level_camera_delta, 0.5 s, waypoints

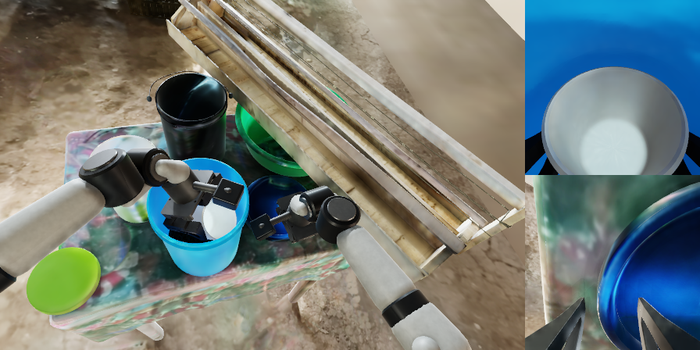R 144 684 305, -1 100 0, -39 0 92, 42. L -43 571 272, 43 89 -16, -32 -1 -95, 76. Base. Camera 711, 9 83 56, 99 -11 0

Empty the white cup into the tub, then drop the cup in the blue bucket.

R499505501500500500492 L500525501500500499514 B500500500
